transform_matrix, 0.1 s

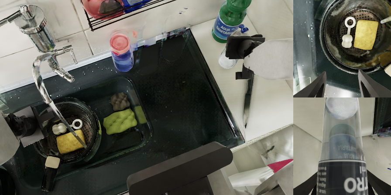R 476 -396 285, 66 -24 -72, 34 94 0, 62. L 455 307 231, 24 -13 -96, -97 -7 -23, 49. Camera 135 63 1125, 30 -12 -95, -36 -93 0
right matrix: -0.675 0.339 0.655 0.476 0.242 0.941 -0.238 -0.396 -0.697 -0.002 -0.717 0.285; gripper: 0.062
left matrix: 0.041 -0.970 0.239 0.455 -0.989 -0.074 -0.130 0.307 0.144 -0.231 -0.962 0.231; gripper: 0.049

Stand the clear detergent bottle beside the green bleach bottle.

right matrix: -0.666 0.350 0.659 0.474 0.251 0.937 -0.243 -0.404 -0.702 0.003 -0.712 0.276; gripper: 0.022
left matrix: 0.041 -0.970 0.240 0.455 -0.989 -0.074 -0.130 0.307 0.144 -0.232 -0.962 0.231; gripper: 0.050
